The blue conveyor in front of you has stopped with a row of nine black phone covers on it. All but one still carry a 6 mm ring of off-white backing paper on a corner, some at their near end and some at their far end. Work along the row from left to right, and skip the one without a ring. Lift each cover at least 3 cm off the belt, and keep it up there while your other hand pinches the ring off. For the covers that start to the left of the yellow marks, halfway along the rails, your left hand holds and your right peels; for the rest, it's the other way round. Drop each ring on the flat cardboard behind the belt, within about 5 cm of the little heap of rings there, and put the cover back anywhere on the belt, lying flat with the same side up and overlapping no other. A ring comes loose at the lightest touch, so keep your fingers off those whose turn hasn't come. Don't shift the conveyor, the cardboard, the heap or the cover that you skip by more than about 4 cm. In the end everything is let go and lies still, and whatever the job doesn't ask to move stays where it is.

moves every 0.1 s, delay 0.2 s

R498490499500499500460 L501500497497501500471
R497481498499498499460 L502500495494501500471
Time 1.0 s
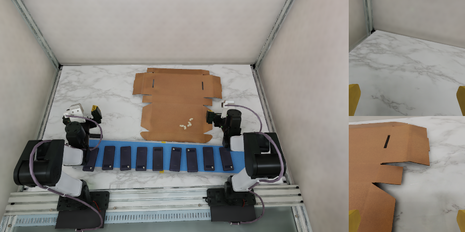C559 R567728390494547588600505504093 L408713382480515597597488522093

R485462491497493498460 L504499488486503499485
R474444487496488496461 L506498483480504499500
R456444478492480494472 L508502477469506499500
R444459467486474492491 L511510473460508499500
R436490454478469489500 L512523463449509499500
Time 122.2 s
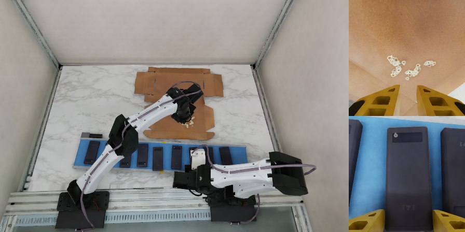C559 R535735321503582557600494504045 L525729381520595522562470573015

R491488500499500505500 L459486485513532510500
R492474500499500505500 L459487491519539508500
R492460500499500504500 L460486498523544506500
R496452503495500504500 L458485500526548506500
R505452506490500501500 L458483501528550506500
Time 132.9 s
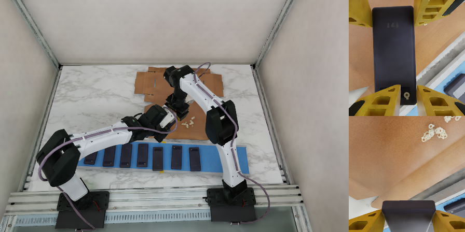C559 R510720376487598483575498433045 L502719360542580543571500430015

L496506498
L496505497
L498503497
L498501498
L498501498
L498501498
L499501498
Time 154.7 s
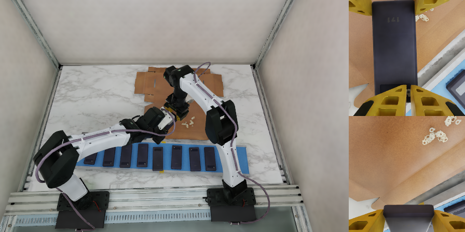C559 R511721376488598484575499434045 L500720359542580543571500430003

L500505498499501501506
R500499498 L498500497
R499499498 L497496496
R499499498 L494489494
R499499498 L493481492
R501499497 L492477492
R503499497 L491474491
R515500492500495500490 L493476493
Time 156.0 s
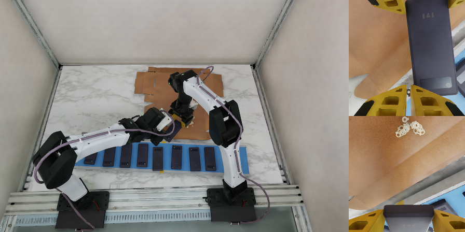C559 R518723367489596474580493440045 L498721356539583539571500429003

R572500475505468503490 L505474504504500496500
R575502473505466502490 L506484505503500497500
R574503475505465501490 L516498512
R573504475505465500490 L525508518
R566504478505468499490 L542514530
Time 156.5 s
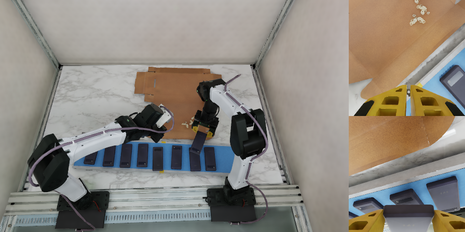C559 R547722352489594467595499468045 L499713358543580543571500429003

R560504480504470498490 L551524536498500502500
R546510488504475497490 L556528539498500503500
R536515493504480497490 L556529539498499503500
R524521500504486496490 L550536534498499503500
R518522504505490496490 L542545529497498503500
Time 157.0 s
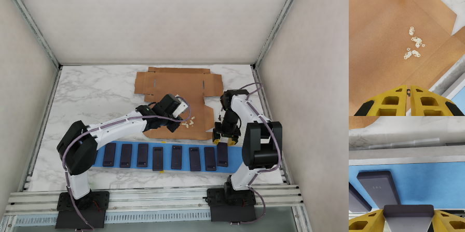C559 R565725342494593464600504494045 L520715373544578543570500429003

R513518507506493495490 L525556518496498504500
R512514508505495495490 L514562510496498505500
R512509507504497495490 L505559504497498504500
R512506506503497494490 L505552504
R512505504502498494490 L505541503
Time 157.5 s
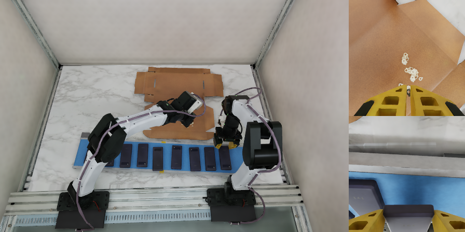C559 R566730341495594466600506501045 L531727381542581541570500429003

R512505502502498494490 L502538501
R512505502501498494490 L501535500
R510504502501498495490 L500532499
R508502502501499497490 L499532498
R505501501 L498532498498499503500
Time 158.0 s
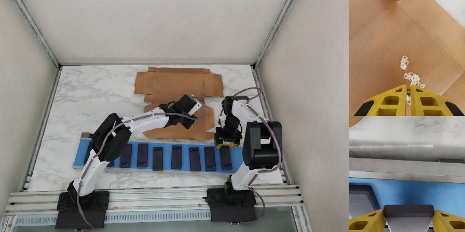C559 R568731342499595468600502502045 L532731382544579543570499429003

R502501500 L498533498498499503500
L497533497498499503500
L497529497498499503500
L498518498
L501503501
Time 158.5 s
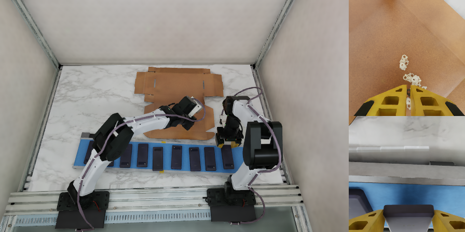C559 R570731343500595469600500503045 L532737382543580542570500429003

L502495503
L501495502
L500496501
L499497500
L499497500
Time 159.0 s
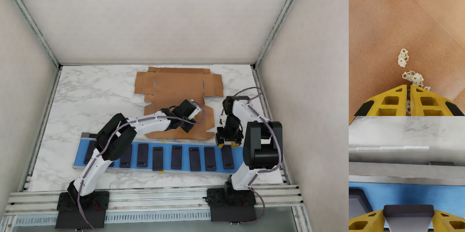C559 R570731343500595469600500503045 L532740381542581542571500429003

L499497500
L499497500
L499497500
L499497500
L499498500
L499498500
L499498500
L499498500
L500498500
L500498500
L499498500
R500502499 L500498500500500500514
R500505499 L500498500500500500512
R500509500 L500498500500500500507
R500512502 L500498500
R500511504 L500489500
R500510505 L500480500
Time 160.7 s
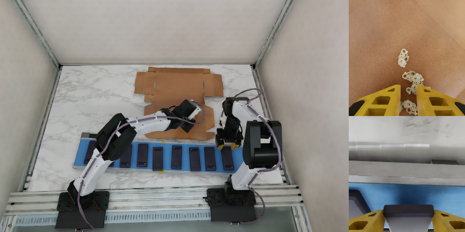C559 R570733341500594466600500503045 L532740381542581542571500429015

R500506506 L499463500
R500503505 L500444501
R500501505502499499520 L492437501501498498500
R500501504502499499520 L482440499501496498500
R500494504502500500518 L465460492498494500540
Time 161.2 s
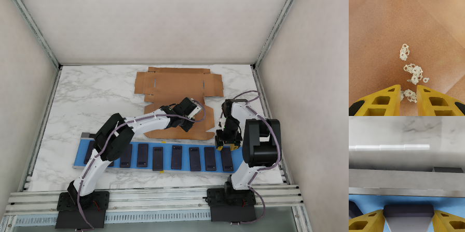C559 R570736342500594467600500503045 L531734380540582540571500429015

R500487504 L451480490496492503540
R500473503 L433497487493489505540
R500459503 L425502487492487506539
R496448506504498500500 L420500485492486505528
R493444505507497500500 L419493484493485504509
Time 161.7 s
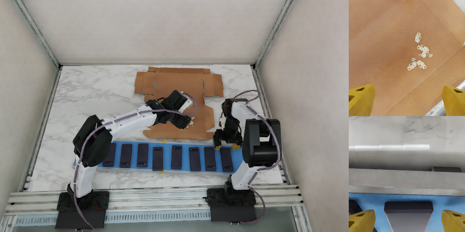C559 R570734342500594467600500503064 L516720376537583541575499434074

R483451511514494502529 L416492482493485504500
R474460517521491504529 L415493481492486505500
R466470528530488505514 L415497480491486505500
R460477540537487507500 L417500478490487506500
R458483548541487509500 L423502475489489505500
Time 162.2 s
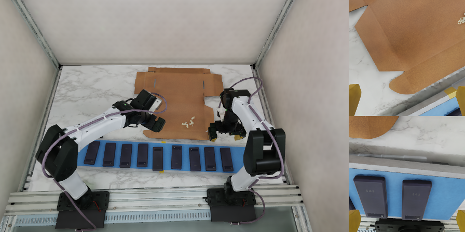C559 R565720348502598481599501511093 L482716370525588541587498451092

R459486550540488509500 L429503474489491505500
R468487546533492508500 L439504475489494505500
R476484541528495507500 L447505476489496504500
R485483532521498506500 L462506479490499503500
R490483524516499505500 L471506481491501502500
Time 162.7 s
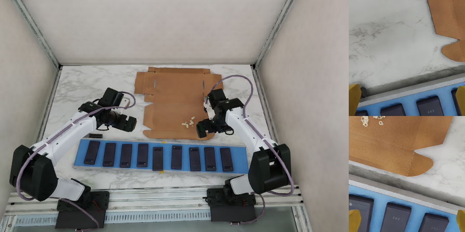C559 R552718357495599515596500529093 L451713365511592538596500470092

R493483518513500504500 L486506484493503501500
R494484515511500503500 L494506487494504500500
R495485513511500503500 L500506490495504499500
R495485513510500503500 L500506491496503499500
R495487511509500503500 L500505492496503499500
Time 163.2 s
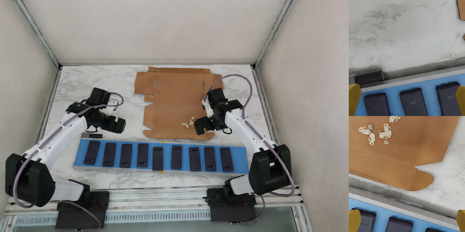C559 R550718361493597523595500530093 L442713362508594534596502474092

R497491508506500502500 L500505493496503499500
R498496505503500501500 L500503495497502499500
R499498503 L501502496
L501502498
L500502499
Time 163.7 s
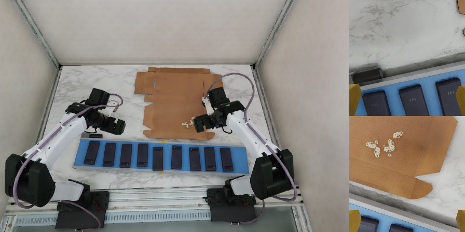C559 R549715364490595531595500530093 L442714360509594532596500472092

hold
hold
hold
hold
hold
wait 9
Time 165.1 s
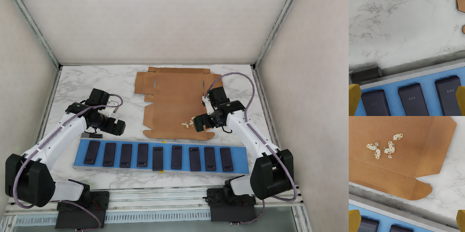C559 R549714365490594531595500530093 L442715360510595531596499471092

done
